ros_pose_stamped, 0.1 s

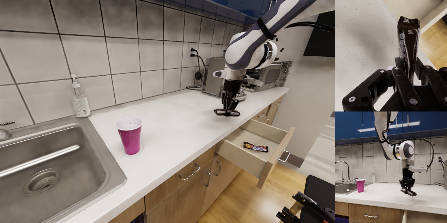R 545 -260 256, -2 1 -100, -74 68 3, 27. Camera 302 370 541, 66 -62 -42, -68 -74 2
pose: {position: {x: 0.5447, y: -0.2603, z: 0.2564}, orientation: {x: 0.403, y: -0.915, z: -0.010, w: 0.009}}
gripper: {position: 0.0271}

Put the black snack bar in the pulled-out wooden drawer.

pose: {position: {x: 0.5091, y: -0.2855, z: 0.2615}, orientation: {x: 0.379, y: -0.925, z: -0.002, w: 0.004}}
gripper: {position: 0.0263}
